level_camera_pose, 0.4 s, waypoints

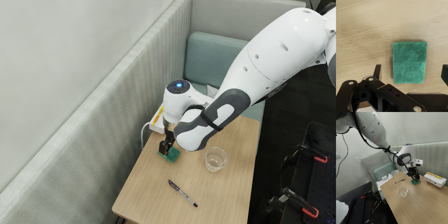R 56 765 454, 2 100 0, -62 1 -78, 88. Camera 829, 4 76 64, 100 -5 0
R514691364502600500438501422088

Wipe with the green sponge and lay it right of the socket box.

R511704364500600500440500420088
